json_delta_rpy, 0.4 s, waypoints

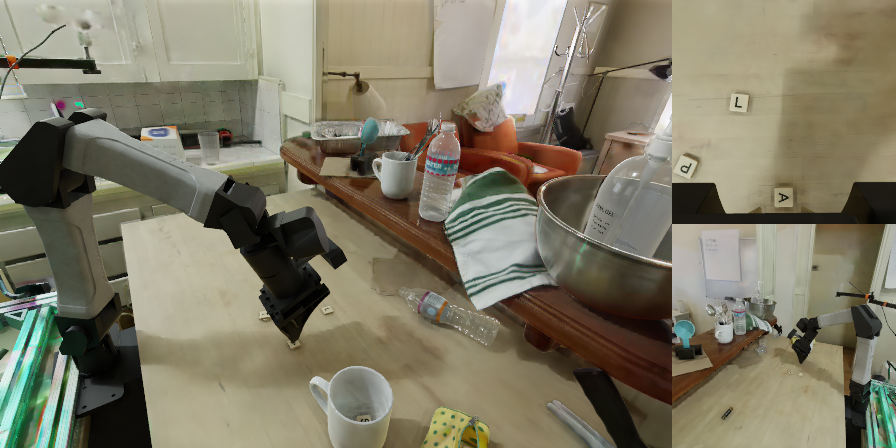R 302 -175 38, 42 -2 -91, -3 -100 0, 34. Camera 125 -590 488, 48 74 -47, 85 -53 3

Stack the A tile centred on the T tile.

{"arm": {"position": {"x": 3.5, "y": -3.4, "z": -24.3}, "rotation": {"roll": 0.3, "pitch": 0.3, "yaw": 0.2}, "grip": 0.46}}
